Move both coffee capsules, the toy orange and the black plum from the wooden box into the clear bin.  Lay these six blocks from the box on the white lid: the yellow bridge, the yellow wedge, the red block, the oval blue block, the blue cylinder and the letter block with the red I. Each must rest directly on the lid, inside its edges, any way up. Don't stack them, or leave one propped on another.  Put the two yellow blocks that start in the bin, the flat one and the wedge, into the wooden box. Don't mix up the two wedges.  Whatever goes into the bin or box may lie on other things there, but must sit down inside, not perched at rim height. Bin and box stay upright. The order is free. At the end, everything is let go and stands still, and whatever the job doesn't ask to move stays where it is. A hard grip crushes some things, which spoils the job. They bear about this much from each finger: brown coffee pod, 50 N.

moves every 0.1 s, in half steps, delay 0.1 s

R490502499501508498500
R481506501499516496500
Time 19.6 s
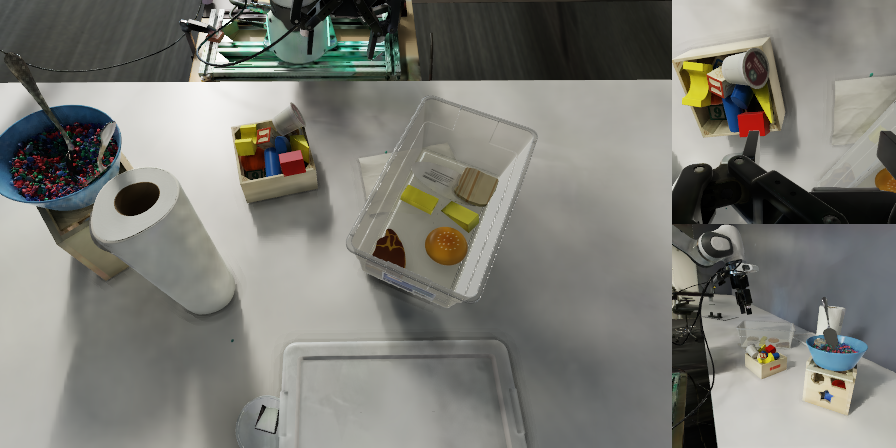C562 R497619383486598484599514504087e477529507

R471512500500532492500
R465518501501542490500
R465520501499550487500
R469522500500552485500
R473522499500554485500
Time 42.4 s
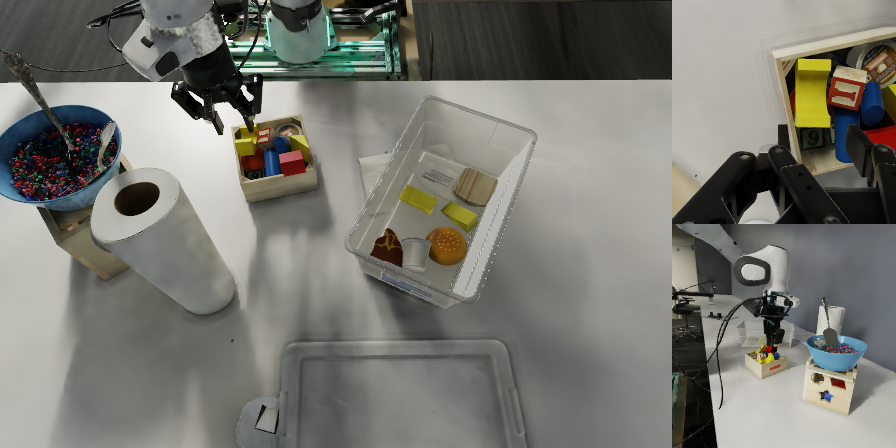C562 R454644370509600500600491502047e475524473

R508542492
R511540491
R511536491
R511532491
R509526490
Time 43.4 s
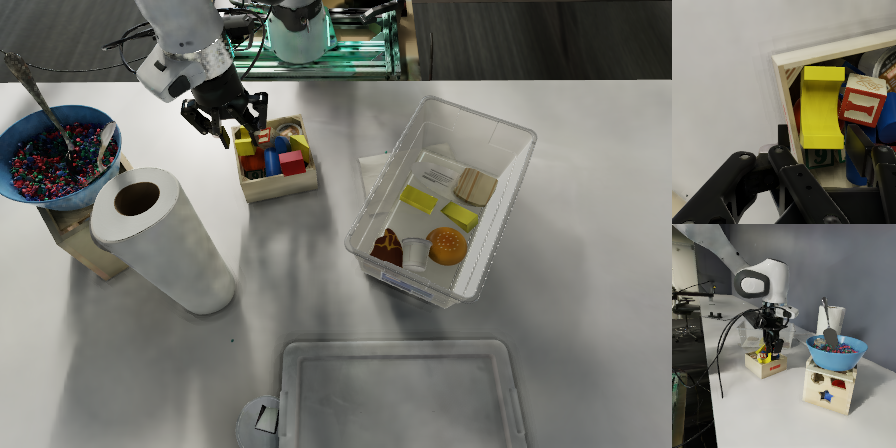C562 R454653370509600500600491502047e473525469

R509510490
R509508490
R509508490
R508508492
R506506493
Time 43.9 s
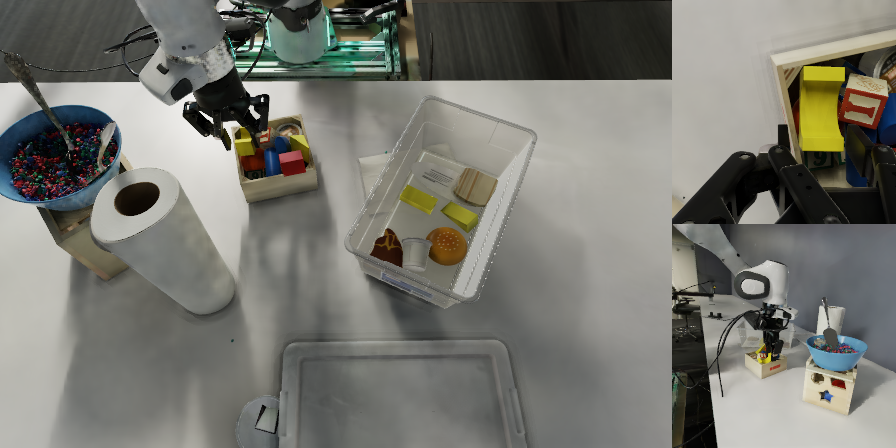C562 R455654370509600500600491503047e473525468

R504502493
R502500494
R499498496
R499498498
hold
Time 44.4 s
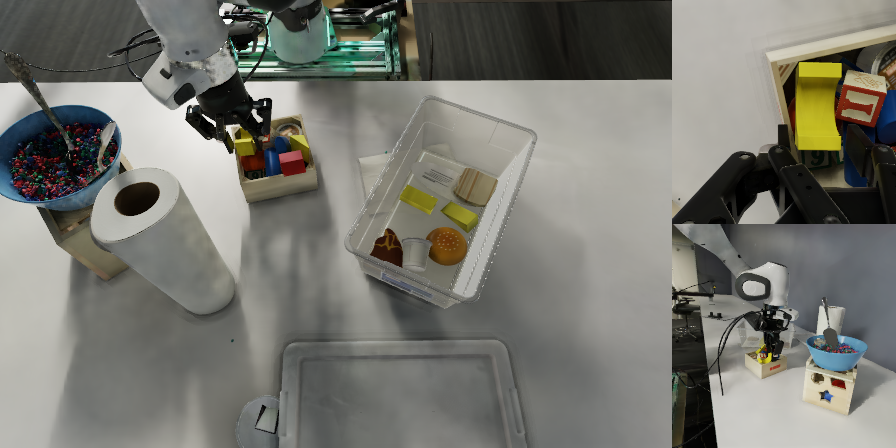C562 R456654369509600500600491502047e472525467

hold
hold
hold
R498498501500500500460
R499500502500500500460
R499500502500500500460
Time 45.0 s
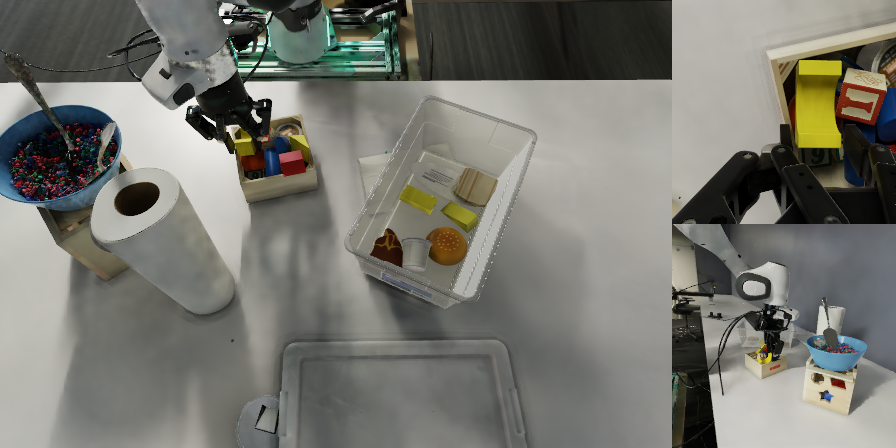C562 R456654369509600500600491502034e472525467

R499500502500500500466
R499500502500500500473
R499500502500500500474
R499500502500500500474
R499500502500500500474
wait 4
R497488503
R495476503
R493450502
R491426502
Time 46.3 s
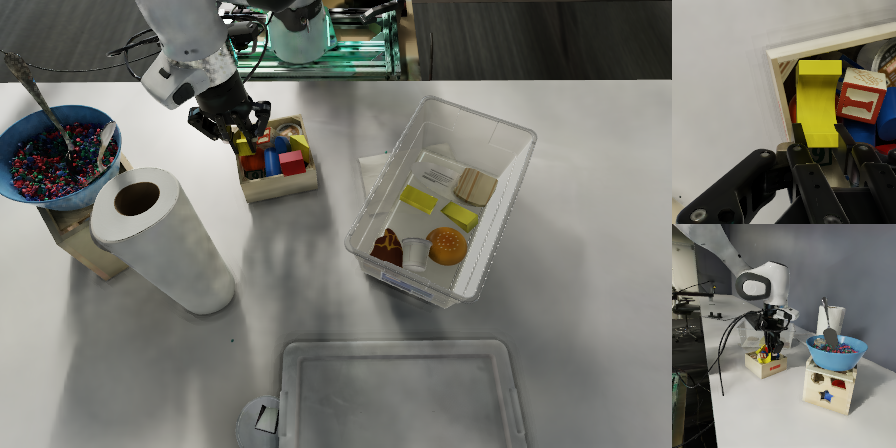C562 R456654369509600500600491502026e473525468

R493410504
R492404506
R495428509
R497454510
R499478510
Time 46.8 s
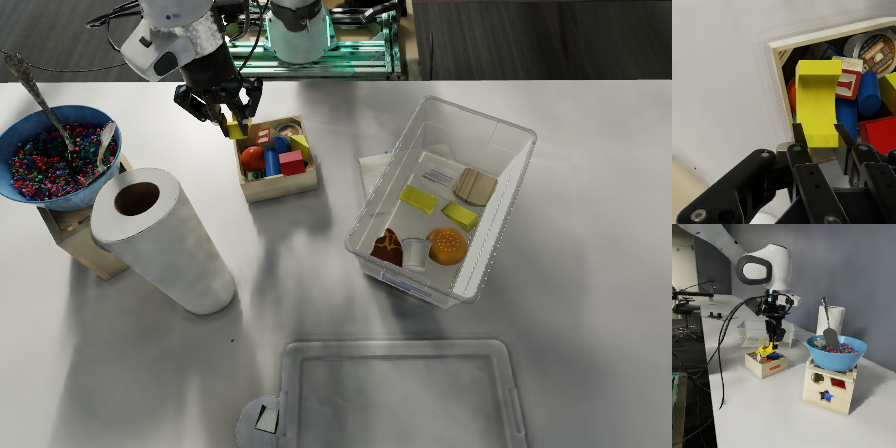C562 R454640368509600498600491502026e475524474

R500490508
R498494508
R498494506
R498492501
R498494499
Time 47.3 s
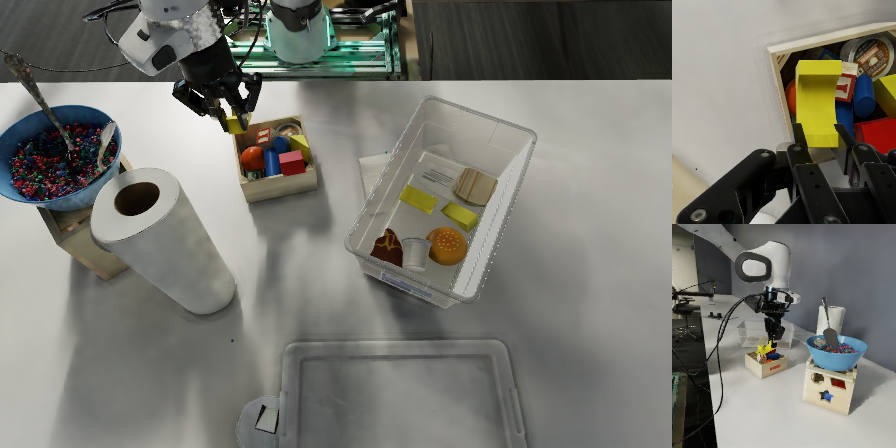C562 R455640369509600500600491501026e475524475

R498494499
hold
hold
hold
hold
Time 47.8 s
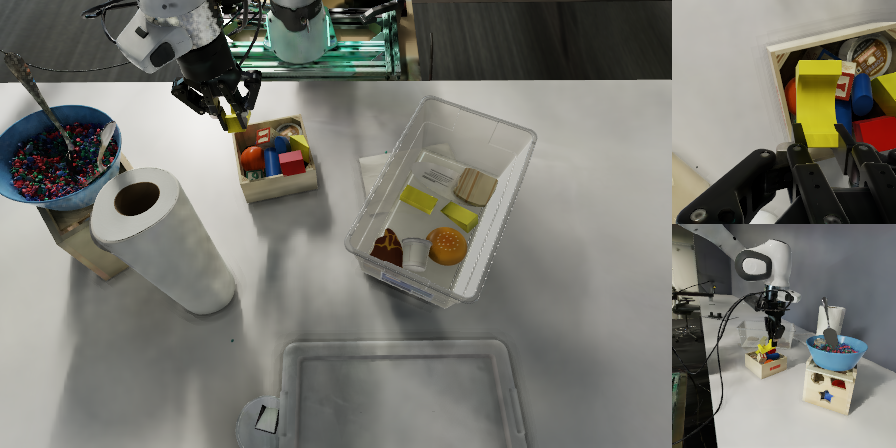C562 R455639369510600500600490501026e475524475

hold
R506500477500504500490
R515498452500510500490
R527494424501518498490
R534496406503526497490
R539498394503530497490
R531504415505524497490
R531504415505526497490
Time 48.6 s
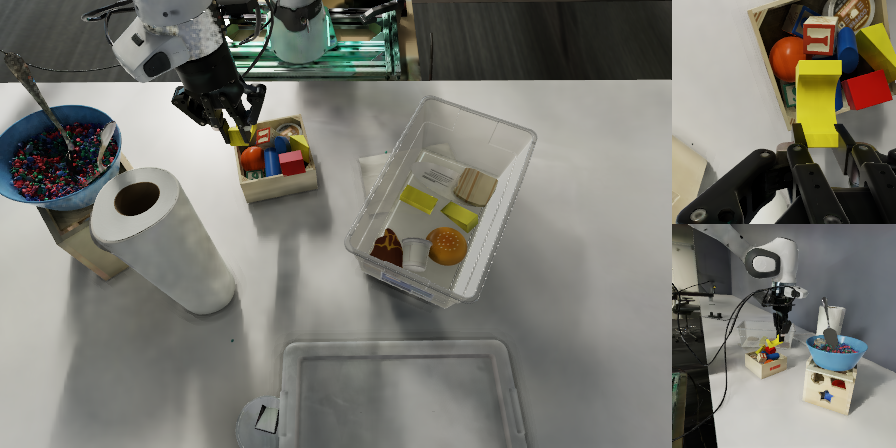C562 R458635358510599497599490491026e473525469

R534500412505532495490
R536496406503536495490
R540492399503540495490
R543494396503542495490
R538498407503538495490
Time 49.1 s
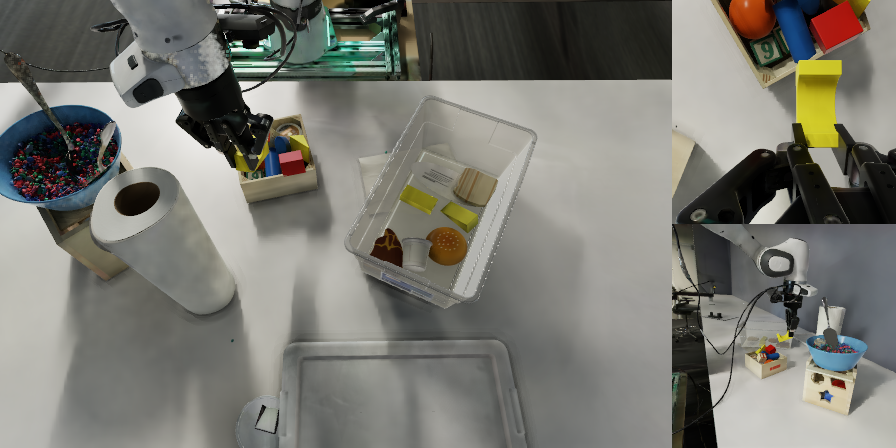C562 R462633344512599495595487472026e470527458

R540498405504540493490
R539498401506544493490
R535500416506536493490
R539500411506538493490
R540502405504542493490
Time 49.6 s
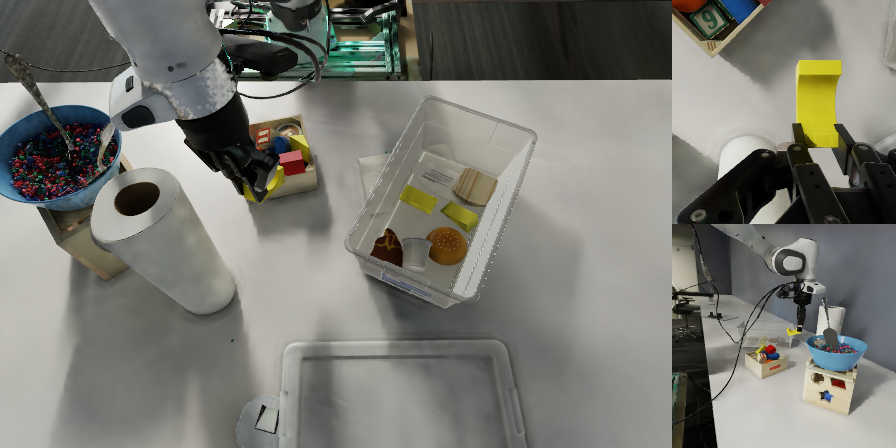C562 R468630328515599493584484449026e467531447

R535504418503536495490
R538504413506540493490
R540504407506544491490
R535506418506536493490
R537508410504538493490
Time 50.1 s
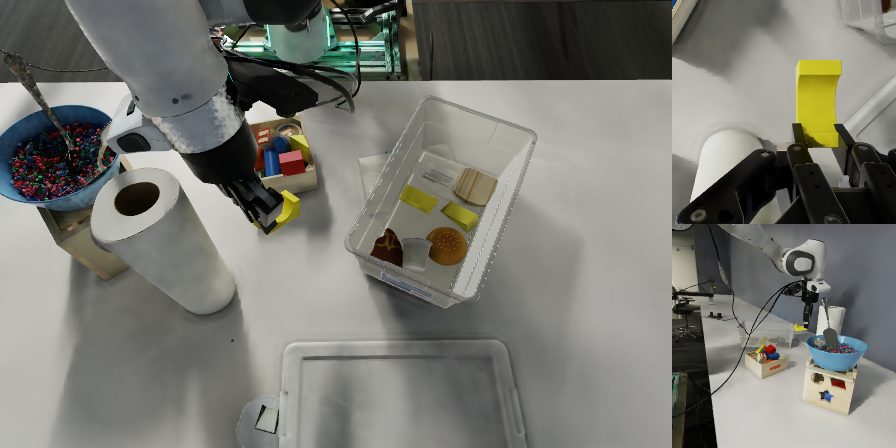C562 R473628315517598491569482430026e465535438

R538512405506542493490
R535512418506536493490
R537516410506538493490
R539520403506542491490
R536518412504538493490
